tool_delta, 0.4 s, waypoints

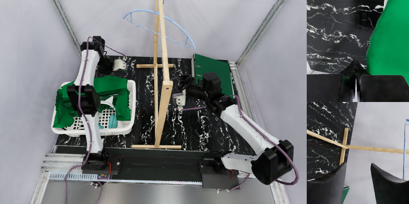R 123 636 474, -81 33 49, -16 -92 35, 46. L -249 751 620, 27 94 22, 2 23 -97, 0. Camera 918, 1 87 50, 100 -2 0

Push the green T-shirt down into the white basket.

R500499500500501499499 L501528501490497496500
